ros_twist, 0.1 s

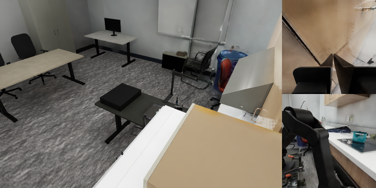R 474 -295 33, 84 -30 -45, -42 -89 -19, 2. Camera 915 -1301 1473, -64 54 -55, 64 77 0

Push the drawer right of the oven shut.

twist: {linear: {x: -0.109, y: 0.066, z: 0.101}, angular: {x: -0.11, y: 0.41, z: 0.25}}
gripper: {position: 0.006}
